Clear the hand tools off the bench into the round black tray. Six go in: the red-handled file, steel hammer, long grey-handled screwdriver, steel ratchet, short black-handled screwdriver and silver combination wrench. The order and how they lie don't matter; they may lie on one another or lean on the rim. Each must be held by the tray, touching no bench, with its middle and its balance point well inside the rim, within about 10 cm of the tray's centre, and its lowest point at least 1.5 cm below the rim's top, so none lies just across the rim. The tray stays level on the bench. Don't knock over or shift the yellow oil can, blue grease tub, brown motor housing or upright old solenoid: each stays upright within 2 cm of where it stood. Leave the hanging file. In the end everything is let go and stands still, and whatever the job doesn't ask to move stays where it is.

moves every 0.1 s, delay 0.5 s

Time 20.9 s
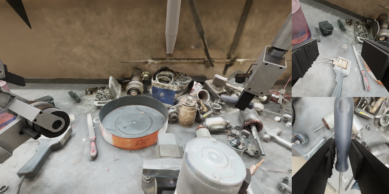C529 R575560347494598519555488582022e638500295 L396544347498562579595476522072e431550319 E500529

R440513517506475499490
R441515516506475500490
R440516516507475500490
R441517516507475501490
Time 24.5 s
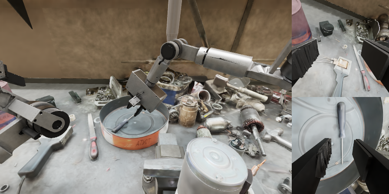C529 R489584372463588529433453558036e581521317 L396544347498562579595476522072e431550319 E500529

R563492489496521498500
R563494489497522498504
R563495489497522498500
R563497489496522499500
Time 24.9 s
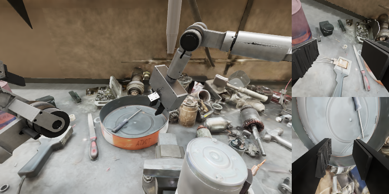C529 R518579367481592535463461584036e598509314 L396544347498562579595476522072e431550319 E500529

R563498488496523500500
R562500488497522502500
R562502489497522503500
R563503488496523503500
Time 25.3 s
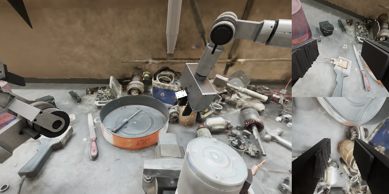C529 R546577363497594533493467594039e614504309 L396544347498562579595476522072e431550319 E500529

R562505488496522503500
R562506488496522502500
R562507488497523502500
R560508489497524503500
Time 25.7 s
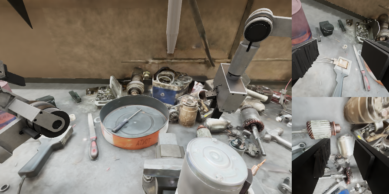C529 R570577359505596528522472593039e629503304 L396544347498562579595476522072e431550319 E500529

R558509489496526504500
R550511490495528504500
R544512492495528503500
R545520492498515502500
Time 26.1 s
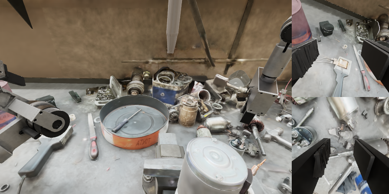C529 R602580353510598518558479579039e648508295 L396544347498562579595476522072e431550319 E500529

R547527493
R532526495
R515524498
R506513499
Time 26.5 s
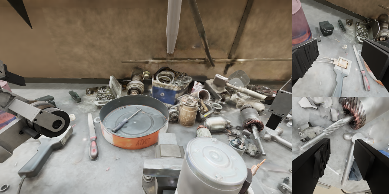C529 R622584349511599508583487554039e659514289 L396544347498562579595476522072e431550319 E500529

R502503499
hold
hold
R500509503499501499500
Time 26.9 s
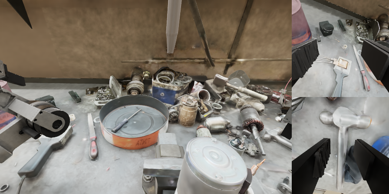C529 R638594347510599506588488546039e667522283 L396544347498562579595476522072e431550319 E500529

R500517505499502499500
R502520502
R503520501
R502515500
R501511499
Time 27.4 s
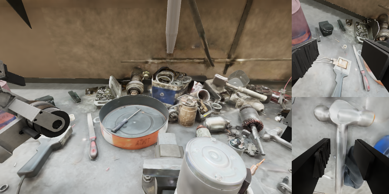C529 R639597348510599506588488546039e668523282 L396544347498562579595476522072e431550319 E500529

R501505500499500500461
R501501500499500500461
R500500500500500500478
R500500500500500500478
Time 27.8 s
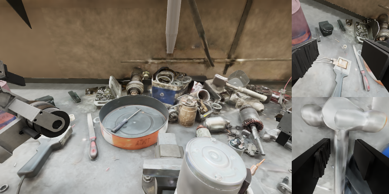C529 R640605349511599506588488546039e667523284 L396544347498562579595476522072e431550319 E500529

R500500500500500500478
R500490500
R500480500
R499464502
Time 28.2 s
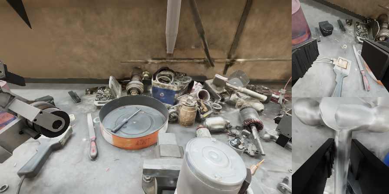C529 R640607349511599505588488545024e667523285 L396544347498562579595476522072e431550319 E500529

R499452502
R498453503
R498458502
R499476502
R499494502
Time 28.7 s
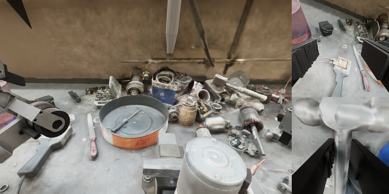C529 R641599348512599503588488545024e666522284 L396544347498562579595476522072e431550319 E500529

hold
hold
R491486501
R482473502
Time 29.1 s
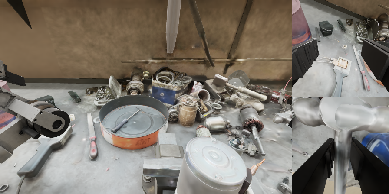C529 R640583349511599504589488545024e665518284 L396544347498562579595476522072e431550319 E500529

R467473504501495500490
R456478505501491499490
R458484505501482499490
R463489505501474499490
R458491505501473498490
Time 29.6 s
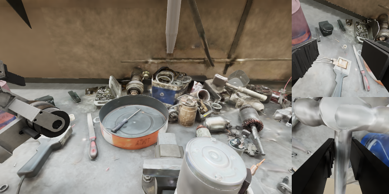C529 R637577349511599504588488545024e661515286 L396544347498562579595476522072e431550319 E500529

R451491506501473499490
R444492506501474499490
R440492507501475498490
R439494507501474498490
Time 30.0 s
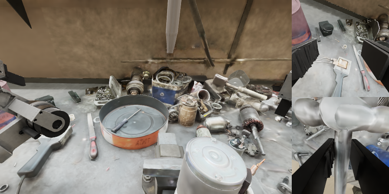C529 R620570351511599508577487563024e654509290 L396544347498562579595476522072e431550319 E500529

R439496507501474499490
R439497506501475499490
R438498506501475498490
R438500506501474499490
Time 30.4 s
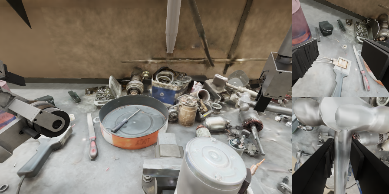C529 R598566353508599513545485588024e643505296 L396544347498562579595476522072e431550319 E500529

R438501507501474500490
R439503507501475500490
R439505506501475500490
R439507506501474500490
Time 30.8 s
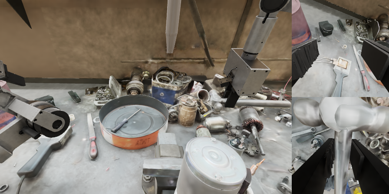C529 R571564356504598517506483598024e626501303 L396544347498562579595476522072e431550319 E500529

R438508506501474500490
R441510505501474500490
R444512504501474500490
R450514504501474500490
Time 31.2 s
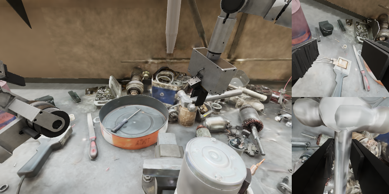C529 R544565359497598519467481593024e607503309 L396544347498562579595476522072e431550319 E500529

R456516504501474501490
R458525503501480501490
R458532503502486501490
R467544502501493500490
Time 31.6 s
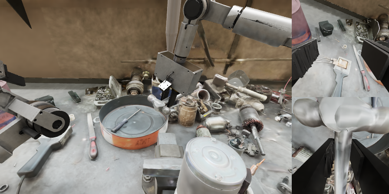C529 R518568361489598518433479571024e587509312 L396544347498562579595476522072e431550319 E500529

R476554501
R489550500
R498541499499500499490
R501528500
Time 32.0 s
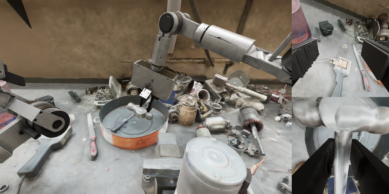C529 R496579363481597516412476541024e569520311 L396544347498562579595476522072e431550319 E500529

R500519500
R500509500500500500514
R500502500500500500513
R500499500500500500505
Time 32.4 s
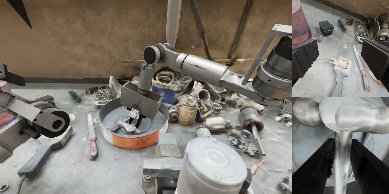C529 R490598363481597515411477540024e563529312 L396544347497562579595476522072e431550319 E500529

hold
hold
hold
hold
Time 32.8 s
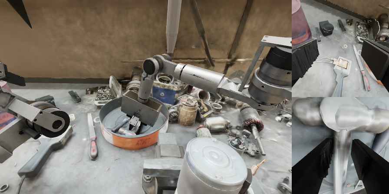C529 R490604364482597515411477540038e563532313 L396544347498562579595476522072e431550319 E500529

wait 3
R502483499
R505467498
R517458492
R529454485
R528467488497514500500
R523482491494526500500
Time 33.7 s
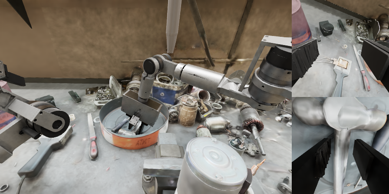C529 R490602363482597515411478540038e566529313 L396544347498562579595476522072e431550319 E500529

R523488489494527499500
R526488488494527499500
R530489485494527499500
R534491483494527499500
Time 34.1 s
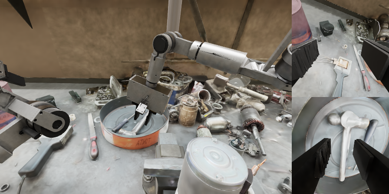C529 R498586359482597515413478545038e574520314 L396544347498562579595476522072e431550319 E500529

R537492482494526499500
R539493481494526499500
R539495481494527500500
R540496481494527500500
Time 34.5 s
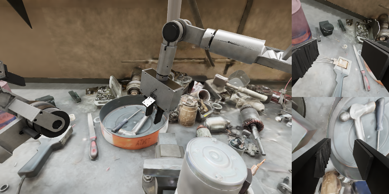C529 R509581354489599511440485579038e581515314 L396544347498562579595476522072e431550319 E500529

R540497481494527500500
R539498481495527501500
R539500480496527504500
R539502480497527506500
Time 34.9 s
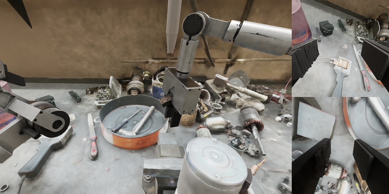C529 R526578345494600504478494597038e595509313 L396544347498562579595476522072e431550319 E500529

R540503481497527506500
R540504481497527506500
R538506481497527506500
R537507481497527506500
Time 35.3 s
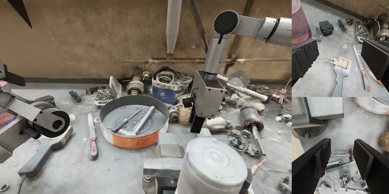C529 R543577337493600498521503598038e614507311 L396544347497562579594476522072e431550319 E500529

R533507484497527506500
R528507486497527506500
R523508488497527506500
R520508490498527506500
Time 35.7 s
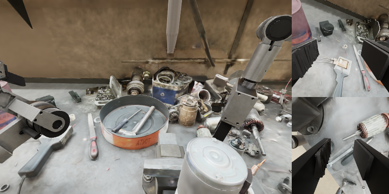C529 R562579328482598499563513577038e640508301 L396544347498562579594476522072e431550319 E500529

R524517487499518504500
R528526484499509502500
R516527490499505501500
R503526497
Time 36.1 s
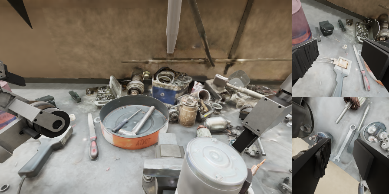C529 R574582322474597503585522548038e657514291 L396544347498562579594476522072e431550319 E500529

R501515499
R501504499
hold
hold
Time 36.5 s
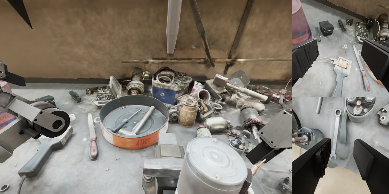C529 R584590316470595508593527526038e669524281 L396544347498562579595476522072e431550319 E500529

R494508501
R489516501
R492520500
R495521501
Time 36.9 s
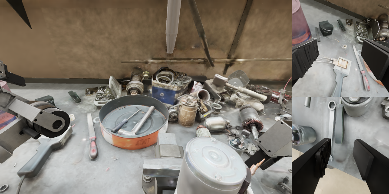C529 R584596316471595507593527525038e670526281 L396544347498562579594476522072e431550319 E500529

R496516500
R497512500
R499506500500500500463
R501502499500500500463
R500500500500500500483e498496500
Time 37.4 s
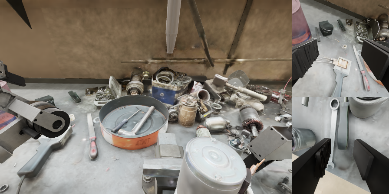C529 R580602317470595508593527525038e668524283 L396544347498562579594476522072e431550319 E500529

R500500500500500500483e498495500
R500500500500500500483
R500490500
R500480500
